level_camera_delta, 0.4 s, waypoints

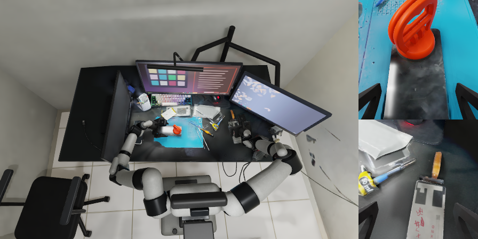R 357 1149 427, -20 71 68, 96 -1 29, 89. L -98 1223 424, 76 65 -6, -7 -2 -100, 89. Camera 1248, -1 93 38, 100 1 0

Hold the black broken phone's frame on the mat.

R500500500500500500501 L501510501502500500501
